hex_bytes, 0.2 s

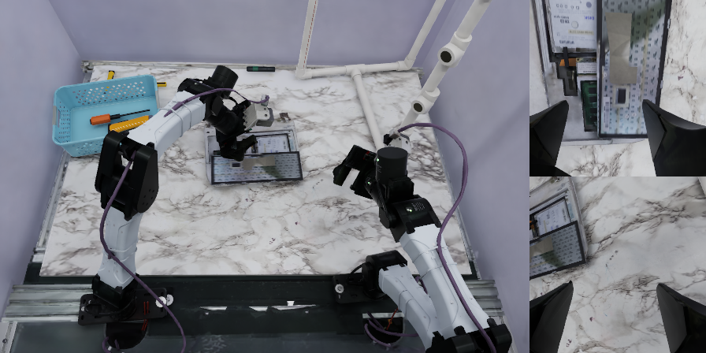R 253 807 455, -9 57 82, 93 34 -13, 88. L -32 861 573, 57 82 7, 14 -1 -99, 79. Camera 964, 4 87 48, 100 -4 0

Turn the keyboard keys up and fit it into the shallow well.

8008008008008008000008348468A87AC7D77E6000
